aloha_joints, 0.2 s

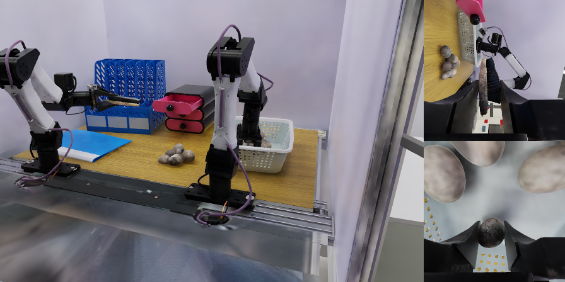R joints -7 93 52 -37 -7 -19, 275 -324 26, 22 11 -97, 23 -97 -6, 36. L joints 13 64 14 46 68 -87, 245 189 205, 57 -82 -3, 3 -1 100, 33. Camera -763 -522 493, 89 28 -36, 31 -95 0
[0.230, 1.118, 0.251, 0.807, 1.191, -1.526, 0.39, -0.117, 1.624, 0.907, -0.641, -0.130, -0.328, 0.43]

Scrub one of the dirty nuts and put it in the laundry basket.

[0.230, 1.118, 0.251, 0.807, 1.191, -1.526, 0.00, -0.110, 1.615, 0.922, -0.551, -0.102, -0.300, 0.00]
